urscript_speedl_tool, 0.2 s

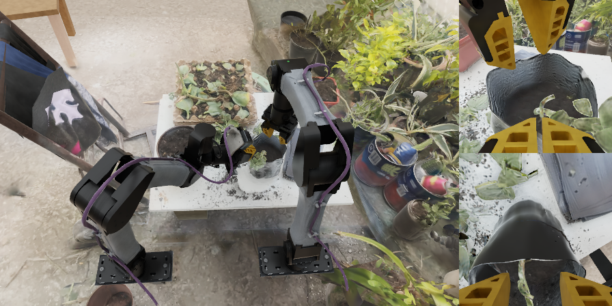R 151 706 451, 2 99 -13, 80 -10 -60, 33. L 73 719 411, 91 29 30, 31 0 -95, 0. Camera 850, 1 87 49, 100 -1 0

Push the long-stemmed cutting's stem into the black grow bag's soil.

speedl(in_tool([0.096, 0.009, -0.075, -0.01, 0.51, 0.04]), a=5) # right
rq_move(162) # right
speedl(in_tool([0.059, 0.002, -0.091, 0.00, 0.00, 0.00]), a=5) # left
rq_move(255) # left
